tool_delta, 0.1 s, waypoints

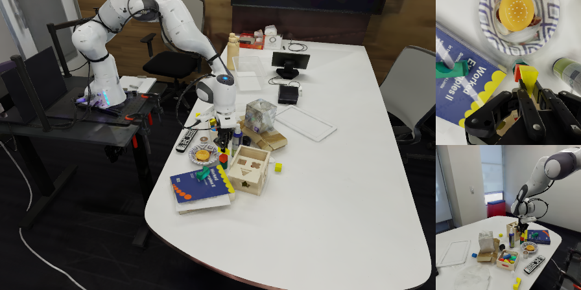R 30 841 1017, 0 100 0, 59 0 81, 17. Camera 955, 0 63 78, 100 0 0

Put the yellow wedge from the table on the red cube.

R498499514500500499484
